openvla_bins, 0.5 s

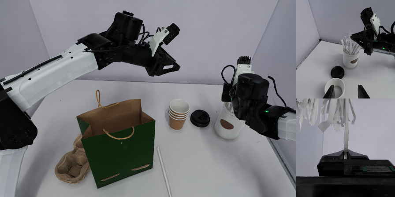R 315 -58 670, 26 -49 83, -96 -7 26, 4. L 81 -108 589, 89 13 44, 26 64 -72, 31. Camera 676, 3 -75 -66

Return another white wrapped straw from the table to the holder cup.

129 136 136 127 139 138 8 128 128 128 128 128 128 88
